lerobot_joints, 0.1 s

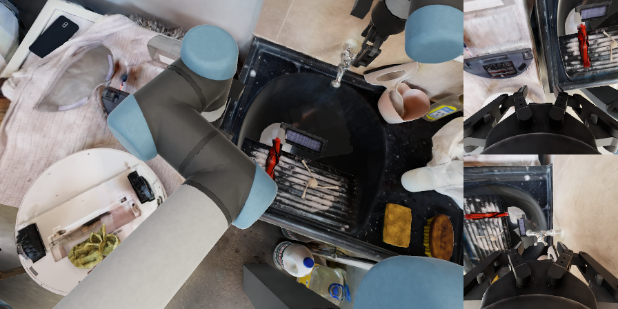R joints -194 -65 72 -102 -94 -80, 698 -363 401, 7 -8 -99, 91 -41 10, 74. L joints -223 -74 92 -100 -93 -13, 491 16 329, -13 5 -99, -49 -87 2, 60. Camera 311 17 935, 23 -12 -97, -3 -99 12
{"right_j1.pos": -194.3, "right_j2.pos": -64.9, "right_j3.pos": 71.7, "right_j4.pos": -101.6, "right_j5.pos": -93.8, "right_j6.pos": -80.3, "right_grip.pos": 87, "left_j1.pos": -223.1, "left_j2.pos": -74.1, "left_j3.pos": 91.9, "left_j4.pos": -100.4, "left_j5.pos": -92.8, "left_j6.pos": -13.0, "left_grip.pos": 71}

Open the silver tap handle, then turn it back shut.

{"right_j1.pos": -194.2, "right_j2.pos": -63.9, "right_j3.pos": 73.7, "right_j4.pos": -104.7, "right_j5.pos": -93.8, "right_j6.pos": -80.2, "right_grip.pos": 87, "left_j1.pos": -223.1, "left_j2.pos": -74.1, "left_j3.pos": 91.9, "left_j4.pos": -100.4, "left_j5.pos": -92.8, "left_j6.pos": -13.0, "left_grip.pos": 71}
